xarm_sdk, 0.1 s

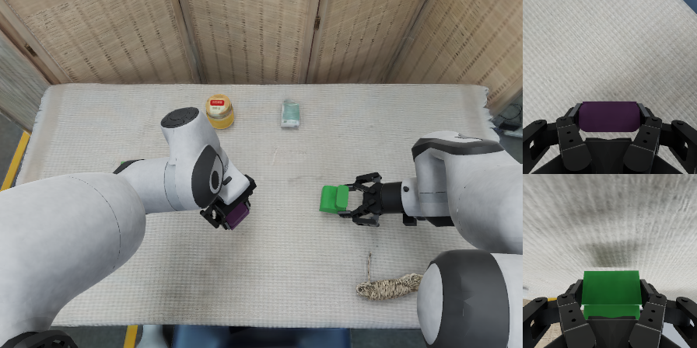R 501 -214 50, 13 77 -62, -99 17 0, 59. L 449 67 85, -26 -23 -94, -74 67 4, 59. Camera 228 -7 866, 39 2 -92, 2 -100 -1
right.set_servo_cartesian([500.7, -214.0, 50.4, -180.0, 51.5, -99.9])
right.set_gripper_position(595)
left.set_servo_cartesian([449.3, 66.6, 84.6, 177.4, -20.5, -131.3])
left.set_gripper_position(588)

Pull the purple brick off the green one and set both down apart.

right.set_servo_cartesian([483.7, -223.7, 47.6, -180.2, 51.9, -92.3])
right.set_gripper_position(195)
left.set_servo_cartesian([438.8, 94.4, 72.4, 179.9, -20.2, -132.6])
left.set_gripper_position(188)
